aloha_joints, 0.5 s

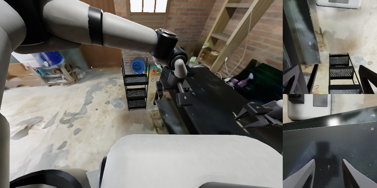R joints -59 117 -77 -109 12 -32 -61, 240 -411 951, -2 35 -94, 100 5 0, 39. L joints -96 31 -80 -118 0 -8 -75, 329 -75 1023, 0 0 -100, -7 100 0, 89. Torso joints 600. Base. Camera 64 61 1326, 69 -1 -73, 0 -100 2
[-1.669, 0.544, -1.392, -2.059, -0.005, -0.142, -1.316, 0.99, -1.026, 2.042, -1.346, -1.905, 0.216, -0.550, -1.069, 0.44, 0.600, 0.000, 0.000, 0.000]

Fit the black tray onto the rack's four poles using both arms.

[-1.669, 0.544, -1.391, -2.059, -0.005, -0.143, -1.317, 0.99, -1.026, 2.042, -1.346, -1.905, 0.216, -0.550, -1.068, 0.45, 0.600, 0.025, 0.000, 0.003]
